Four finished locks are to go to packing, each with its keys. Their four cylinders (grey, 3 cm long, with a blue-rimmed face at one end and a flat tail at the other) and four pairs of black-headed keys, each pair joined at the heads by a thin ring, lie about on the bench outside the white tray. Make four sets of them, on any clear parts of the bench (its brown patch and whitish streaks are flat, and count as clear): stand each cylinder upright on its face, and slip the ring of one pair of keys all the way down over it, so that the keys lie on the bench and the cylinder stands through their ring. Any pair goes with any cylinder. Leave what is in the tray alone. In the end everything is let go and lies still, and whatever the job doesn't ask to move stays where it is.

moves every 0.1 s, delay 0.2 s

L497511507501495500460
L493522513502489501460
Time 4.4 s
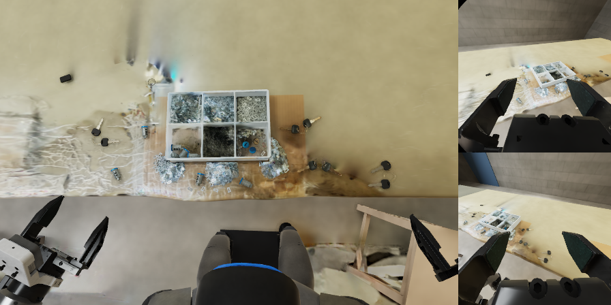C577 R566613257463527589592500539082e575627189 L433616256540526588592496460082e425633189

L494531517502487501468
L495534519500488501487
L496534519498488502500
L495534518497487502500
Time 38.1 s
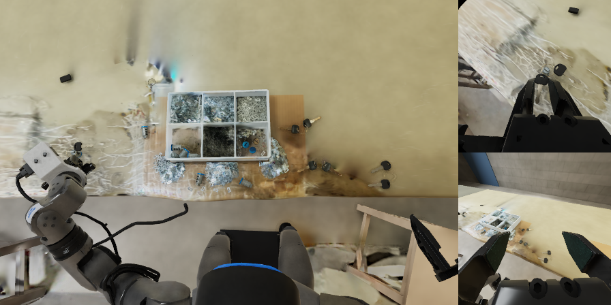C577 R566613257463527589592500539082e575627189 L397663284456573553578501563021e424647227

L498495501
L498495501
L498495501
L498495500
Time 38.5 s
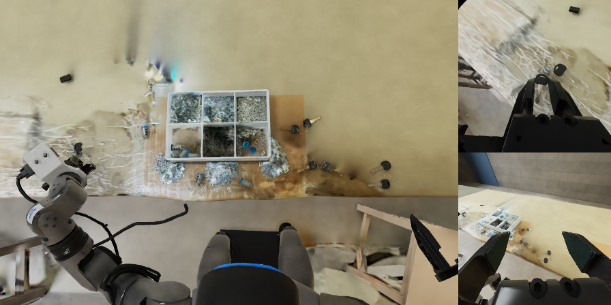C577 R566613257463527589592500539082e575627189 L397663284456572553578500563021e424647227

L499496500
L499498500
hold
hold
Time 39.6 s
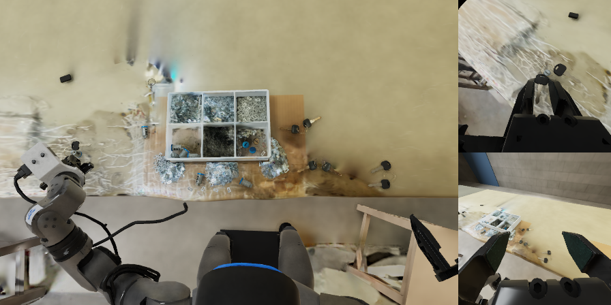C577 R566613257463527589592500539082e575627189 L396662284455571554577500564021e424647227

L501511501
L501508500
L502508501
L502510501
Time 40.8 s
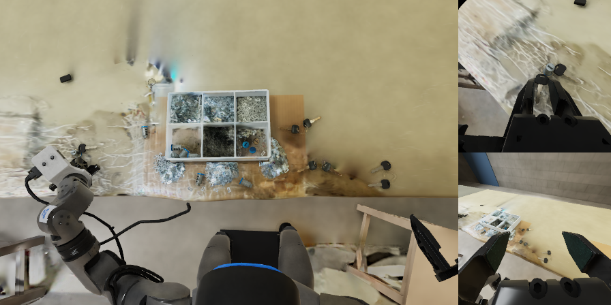C577 R566613257463527589592500539082e575627189 L396670284455571554577500564021e425651225

L502508500
L501505500
L502503501
L502503500
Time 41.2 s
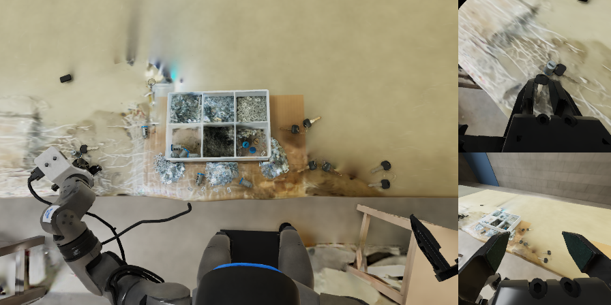C577 R566613257463527589592500539082e575627189 L396671284455571554577500564021e426651224

L502503500
L502503501
L501503500
L501503500
L501503500
L501502499
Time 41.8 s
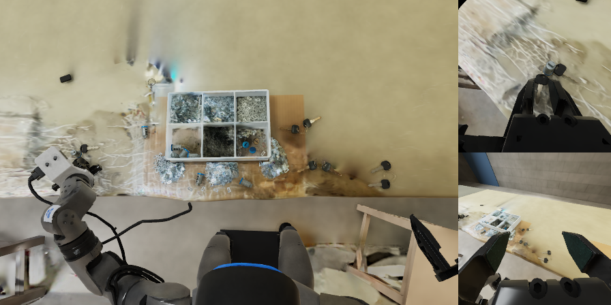C577 R566613257463527589592500539082e575627189 L396671285455571554577500564021e426651224

L500500500
L500500500500500500490
hold
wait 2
R490505502503493498460 L500500500500500500514
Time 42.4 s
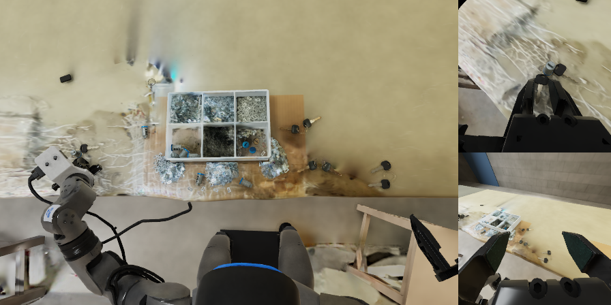C577 R566613257463527589592500539082e575627189 L396671285455571554577500564021e426651224

R480511505506486497460 L500500500500500500510
R473516507507482495467 L500498500500500500507
R472518507507481495486 L500497500
R470520507506480496500 L500487500
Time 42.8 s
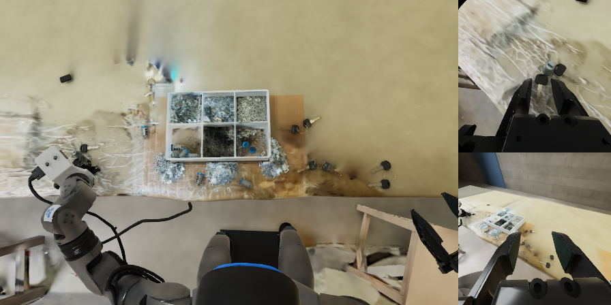C577 R562614258454523586588496548043e575631190 L396671285455571554577500564031e426651225

R469521507505479497500 L500477500
R467522507503479497500 L499469501
R466523507502479497500 L498467500
R466524506500481498500 L499474500
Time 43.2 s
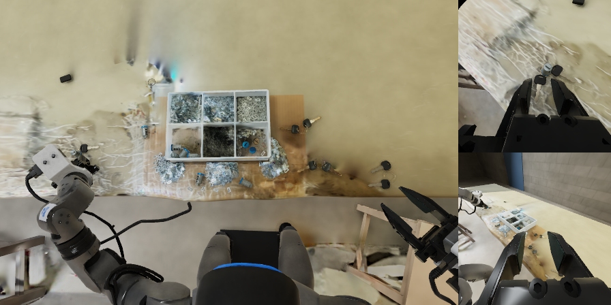C577 R552620261435518574573488567034e575637194 L396668285455571554577501563031e425650226

R466524506498482498500 L499480500
R466524505496484498500 L499488500
R466524505495485497500 L499492500
R467525504495488497500 L500495501
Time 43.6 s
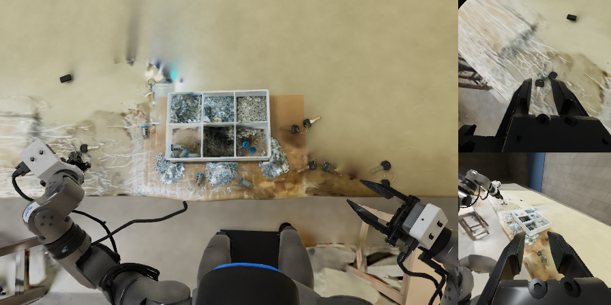C577 R540628263421520557556487582034e576640199 L396660285455571554577500564031e424646228

R467525504494490496500 L499495501
R467526504494492496500 L499495501
R467525504494493496500 L499495501
R468526503494495496500 L499496501
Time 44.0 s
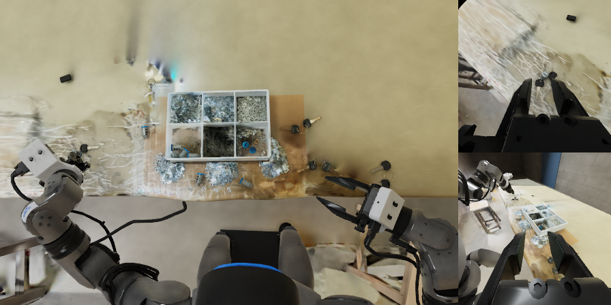C577 R529636265414526544544492590034e578641205 L396660285455571554577500564031e424645228

R468526503495496495500 L500497500
R468527502495497494500
R468527502495499494500
R469528501495500494500
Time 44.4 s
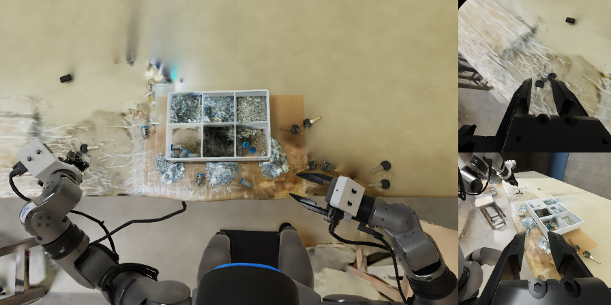C577 R518645268413532538539496592034e578641213 L396659285455571554577500564031e424645228

R469529501495501494500
R480520499497501496500
R482518499497501496500e494504515
R482515501499502496500e493505516
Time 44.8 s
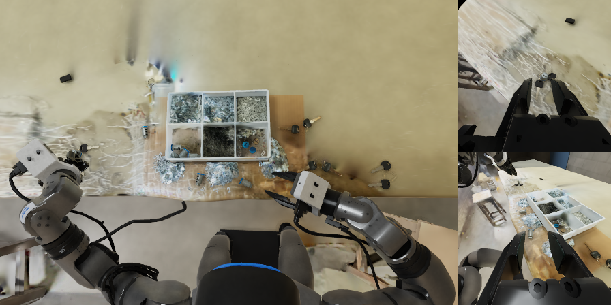C577 R508653269416539537540499592034e576644222 L396659285455571555577500564031e424645228

R479514500499501497500
R487510498
R489508498500500498500
R490506500501500498500
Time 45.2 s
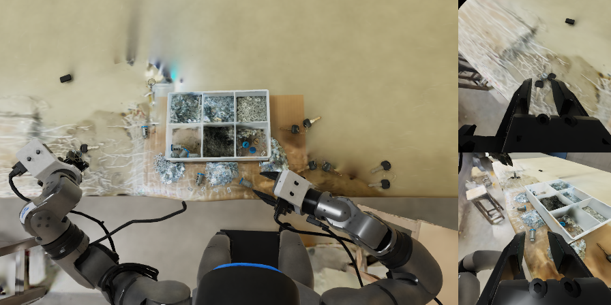C577 R502659270419544538542500591034e573646227 L396659285455571555577500564031e424645228

R489505501
R491504501501500498500
R492503502
R492503501501500498500
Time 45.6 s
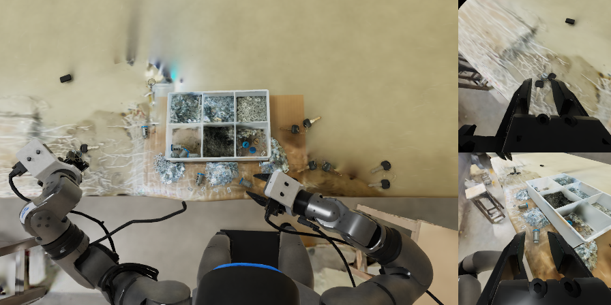C577 R499662270420546538543501590034e571649229 L396659285455571555577500564031e424645228

R492503501
R492502501502500499500
R494500501
R496497501
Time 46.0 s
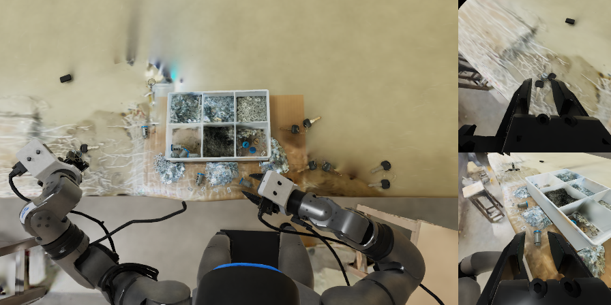C577 R497665270421548538544501590034e569650231 L396659285455571555577500564031e424645228

R498496501
R497495501
R497495500
R497495500
R498497500
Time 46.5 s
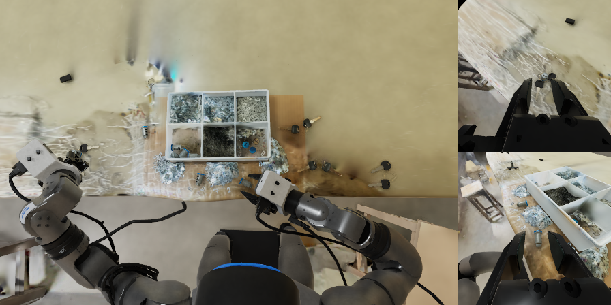C577 R496665271421548539545501589034e568651232 L396659285455571555577500564031e424645228

R498497499
R499498499
R499498499
hold
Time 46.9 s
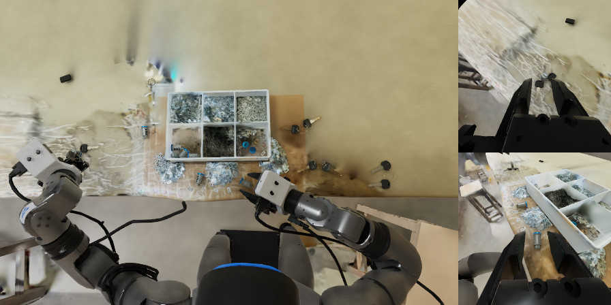C577 R496665271421548539544499590034e568651232 L396659285455571555577500564031e424645228

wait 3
R501506501500501500490
R501511501500502500490
R501515502499502500495
R501514502
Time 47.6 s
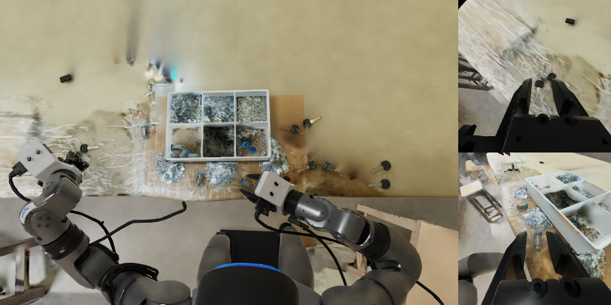C577 R496665271421547540544499590027e568651232 L396659285455571555577500564031e424645228

R502512502
R502512501
R502511500500501499500
R501511500
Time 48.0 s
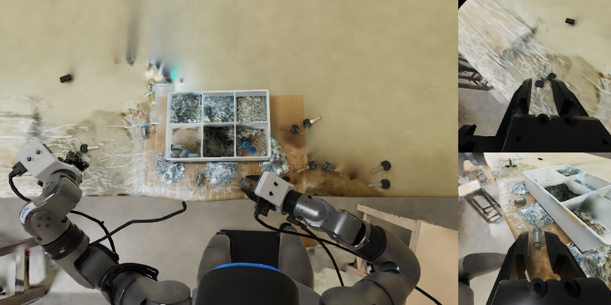C577 R496669271421547540545499589025e568652230 L396659285455571555577500564031e424645228

R501509500
R501507500
R501505499
R501503499
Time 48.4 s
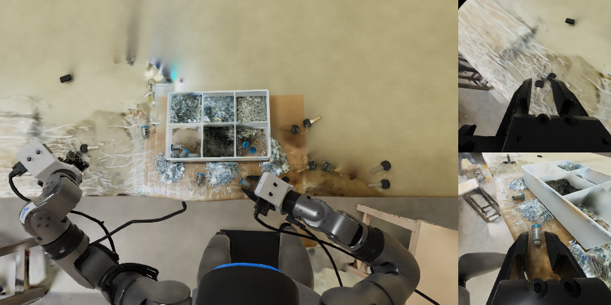C577 R496671272422547541546498589025e568653229 L396659285455571555577500564031e424645228

R501503499
R501503499
R501503499
R501502499
hold
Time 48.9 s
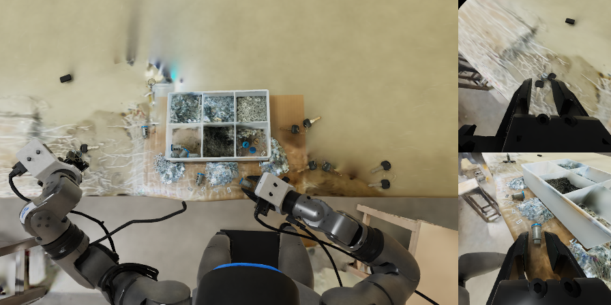C577 R496672272422547541546499589025e568653228 L396659285455571555577500564031e424645228

hold
R500502500
R500503500
R500503500
R501504500
R501504500
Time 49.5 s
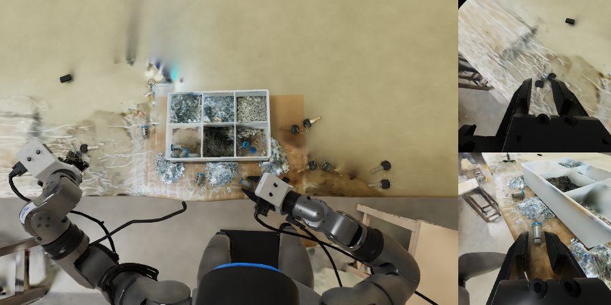C577 R496672271422547541546499589025e568653228 L396659285455571555577500564031e424645228

R501504500
R501504499
R501504499
R500500500500500500500
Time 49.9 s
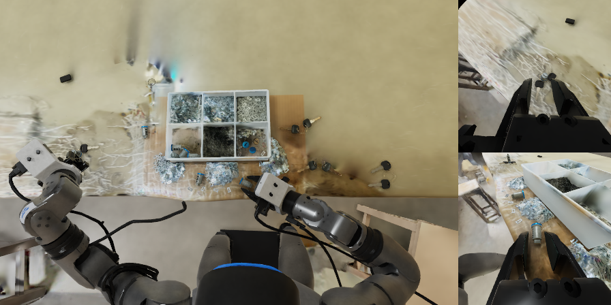C577 R496672272422546541546498589025e568653228 L396659285455571555577500564031e424645228

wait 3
R500500500500500500476
R500500500500500500476
R500500500500500500488
R500500500500500500488
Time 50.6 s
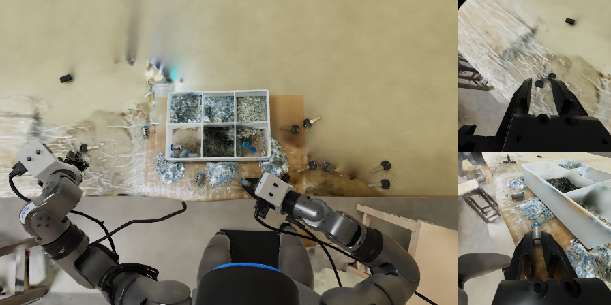C577 R496672272422546542546498589013e568653228 L396659285455571555577500564031e424645228

R500500500500500500488
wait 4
R503487500
R505474500
R514466499498497495490
R522467499495495489490
R531475498493494485490
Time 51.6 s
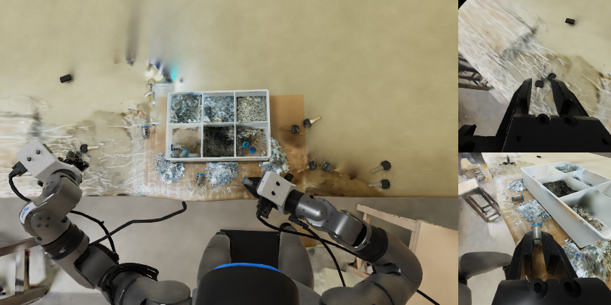C577 R498668272422548541546498589013e569651230 L396659285455571555577500564031e424645228

R533480496492493486490
R536488498492493485490
R537491500493493485490
R539495503494493484490
